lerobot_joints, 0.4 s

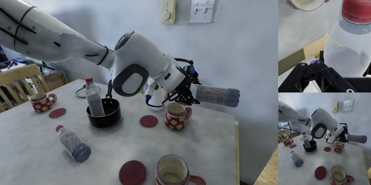R joints 7 60 -40 -82 51 176 47, 778 -403 183, 55 -53 -64, 77 3 63, 64. Camera 283 -453 452, 74 47 -48, 50 -86 -7
{"j1.pos": 7.4, "j2.pos": 60.4, "j3.pos": -39.6, "j4.pos": -82.1, "j5.pos": 50.7, "j6.pos": 176.3, "j7.pos": 47.4, "grip.pos": 73}

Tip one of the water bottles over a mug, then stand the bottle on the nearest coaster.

{"j1.pos": 7.8, "j2.pos": 70.6, "j3.pos": -44.3, "j4.pos": -76.2, "j5.pos": 50.0, "j6.pos": 182.0, "j7.pos": 50.6, "grip.pos": 27}
